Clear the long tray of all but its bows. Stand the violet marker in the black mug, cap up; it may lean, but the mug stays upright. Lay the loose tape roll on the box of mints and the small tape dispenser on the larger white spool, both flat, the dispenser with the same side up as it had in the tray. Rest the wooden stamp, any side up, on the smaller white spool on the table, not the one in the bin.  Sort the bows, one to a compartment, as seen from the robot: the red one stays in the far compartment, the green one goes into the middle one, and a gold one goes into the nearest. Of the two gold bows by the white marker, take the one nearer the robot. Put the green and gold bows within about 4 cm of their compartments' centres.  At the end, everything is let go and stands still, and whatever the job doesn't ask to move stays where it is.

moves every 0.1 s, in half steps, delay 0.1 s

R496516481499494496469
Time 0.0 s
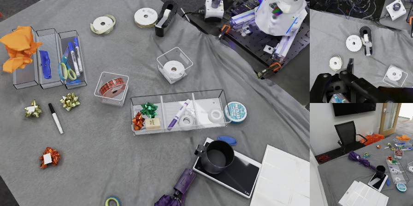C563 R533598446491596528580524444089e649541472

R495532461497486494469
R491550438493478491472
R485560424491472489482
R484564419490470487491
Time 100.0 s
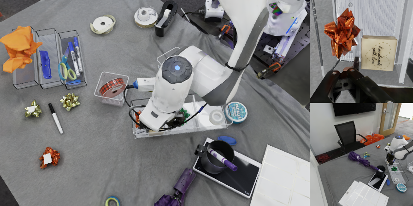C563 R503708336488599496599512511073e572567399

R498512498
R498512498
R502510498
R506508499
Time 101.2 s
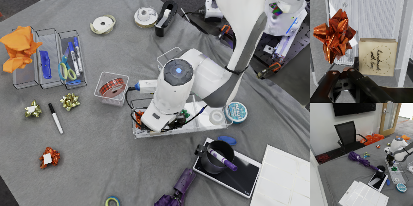C563 R504712337488599496599512511073e571568398

R508490531
R508488533
R508488535
R509488537
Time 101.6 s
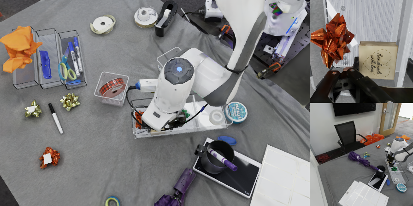C563 R504712338488599496599512510073e571568399

R510488533
R510488530
R511488526
R509488523
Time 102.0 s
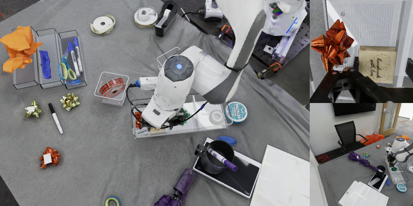C563 R504712340488599496599512510073e571567399

R508488519
R506488513
R505490507
R502494502
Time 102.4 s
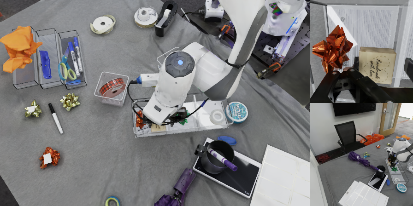C563 R505711342488599496599512510073e571565400

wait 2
R498504498
R498504498
R498504498
R498504498
R498504498
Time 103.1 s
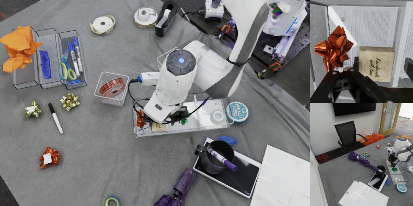C563 R505710342488599496599512510073e572564401

R498504498
R498504498
R498504498
R498504498
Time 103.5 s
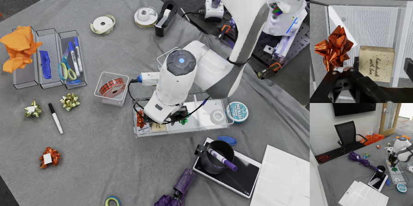C563 R505710342488599496599512511073e572565401

R498504498
R498504498
R498504498
R498504498
R498502498
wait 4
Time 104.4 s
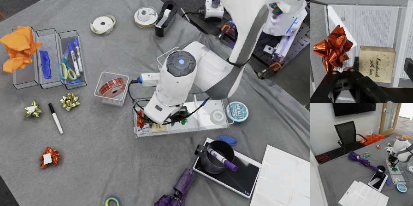C563 R505711342488599496599512511073e572565400

hold
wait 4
R500500498500494498500
R499500496500488498500
R497500492500478500510
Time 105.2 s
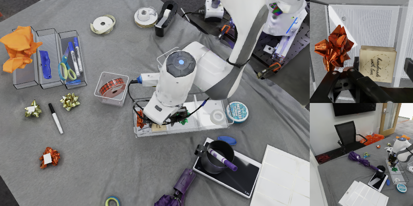C563 R505711342488599497599512511073e572565400

R498502488498468498510
R497506490498462498508
R497506494498458498500
R494508497498458498500
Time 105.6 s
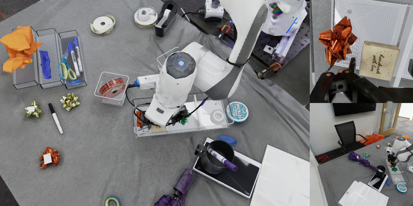C563 R505711341488599496596513526084e570565401

R496506498496458498500
R496506498497458496500
R496504498496458498500
R496504498496462498500
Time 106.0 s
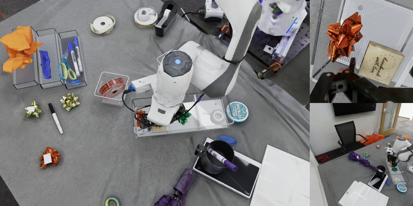C563 R504711342489599495590512541084e568566404

R499504496496468498500
R499502494496476498500
R501502492496484498500
R501500492496490498500
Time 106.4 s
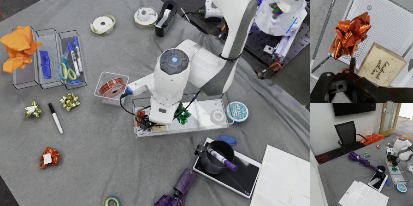C563 R503712342490599493584512553084e566566406

R503500492496492498500
R503500492496492498500
R503500494496494498500
R500500496496496498500
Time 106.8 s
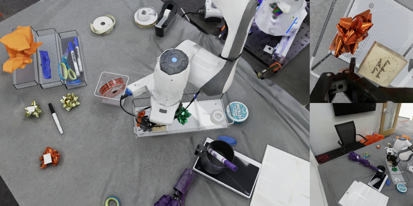C563 R504712342491599493583512554084e565567406

hold
hold
hold
hold
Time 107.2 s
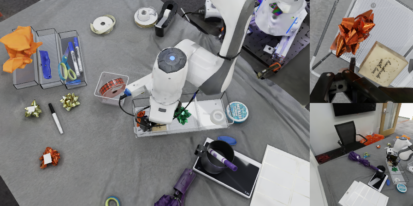C563 R503712342492599492583512555084e564567407

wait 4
R502500498
hold
R504500497
R506500497
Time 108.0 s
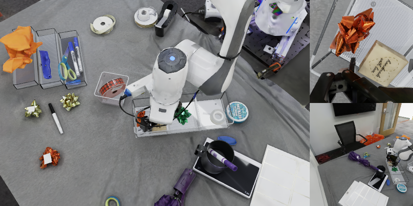C563 R504712341492599491583512555084e564567407

R508500497
R508500497
R508500501
R507500505
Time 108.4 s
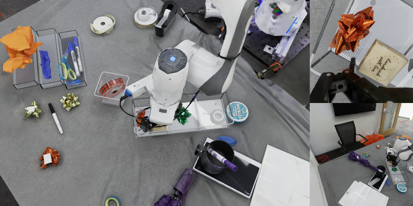C563 R504712341492599491583512555084e564567407

R507500509
R506500513
R506500517
R505500521
R503498525
R503496525
R503494521
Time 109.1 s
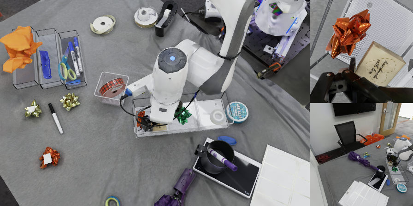C563 R504713342492599492583511555084e564567407

R504494517
R504492513
R505490511
R505490511
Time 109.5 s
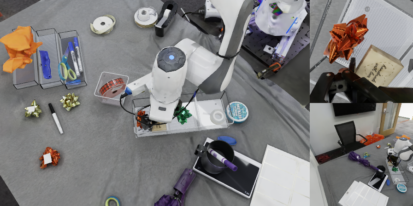C563 R504713343493599492583510555084e564567408

R505490511
R505490511
R505490511
R505492509
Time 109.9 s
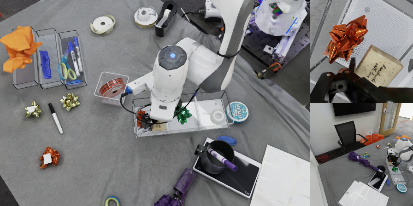C563 R504713344492599491583512555084e564566408

R503494504
hold
hold
hold
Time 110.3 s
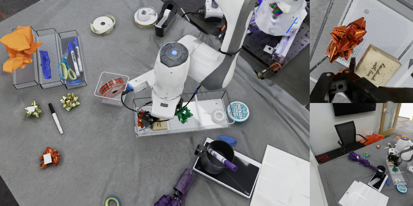C563 R505712345492599491583512555084e565565409

R498504498
R498504498
R498504498
R498504498
R498504498
R498504498
R498504498
R498504498
R498504498
R498504498
R498504498
R498504498
R499498496
R497490494
R499472492
R501456492
